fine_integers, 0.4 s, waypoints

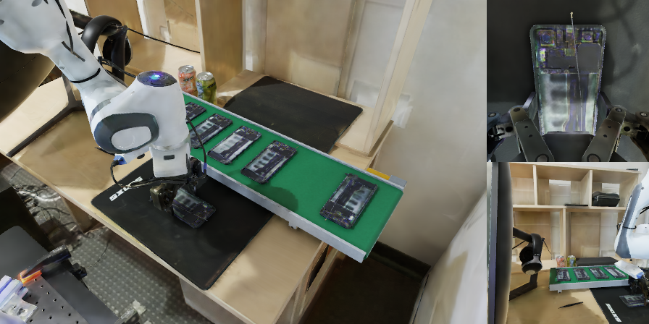R 455 -10 10, -1 0 -100, -100 1 1, 76. Camera 102 -468 646, 60 44 -67, 59 -81 -1
45516,-1029,968,22050,-22357,-109,7612

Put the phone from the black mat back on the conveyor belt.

45488,-1083,1240,22096,-22390,11,3559
